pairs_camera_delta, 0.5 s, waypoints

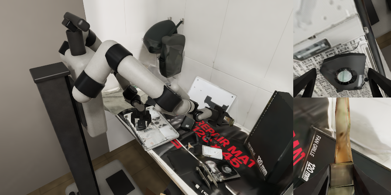R 429 122 941, 90 32 29, 38 -92 -14, 33. L -33 171 1108, -1 83 56, -100 3 -6, 74. Camera 802, 0 -83 -56

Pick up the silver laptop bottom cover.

R: position x=+41 y=-33 z=+26 rotation rx=+0.5 ry=-0.6 rz=-0.9 grip=-14 | L: position x=+9 y=-52 z=-29 rotation rx=+0.2 ry=-0.3 rz=+0.0 grip=+1
